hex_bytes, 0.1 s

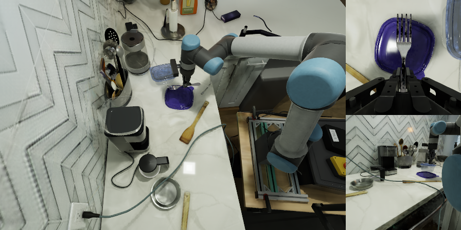R 77 833 626, -1 100 0, -19 -1 98, 7. Camera 962, 1 89 46, 100 -1 0

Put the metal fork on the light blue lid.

8A591C7E97F87F47EEFFF
